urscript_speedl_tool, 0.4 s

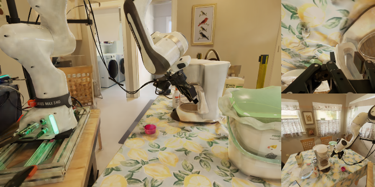R 233 239 707, 56 83 5, -22 9 97, 38. Camera 383, -1 27 96, 100 4 0

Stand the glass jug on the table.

speedl(in_tool([-0.002, 0.000, 0.000, 0.00, 0.00, 0.00]), a=5)
rq_move(144)
